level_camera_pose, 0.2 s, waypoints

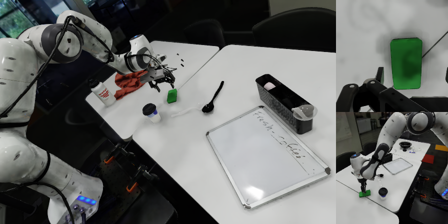R -288 606 910, 1 100 0, -99 0 17, 89. Camera 684, -29 62 73, 91 42 0
R428651477501600500401500517089

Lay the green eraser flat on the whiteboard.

R429655481501600500401501514089
